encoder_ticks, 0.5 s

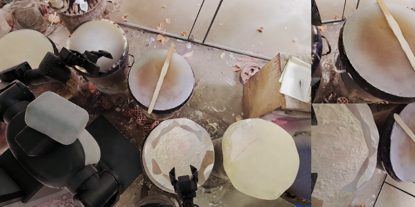R joints 37 -27 -52 -132 1 27 84, 274 -420 184, 48 44 -76, 77 -62 12, 73. L joints 4 47 -10 -146 -43 52 -76, 406 223 188, 50 -27 -82, -87 -17 -47, 78. Camera 218 -292 1262, 18 17 -97, 68 -73 0
2472,1736,1452,544,2063,2358,3007,73,2097,2581,1932,386,1562,2639,1182,78

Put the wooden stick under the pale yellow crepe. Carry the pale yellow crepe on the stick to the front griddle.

2519,1715,1442,542,2048,2312,3006,72,1971,2596,1762,410,1460,2646,1119,73
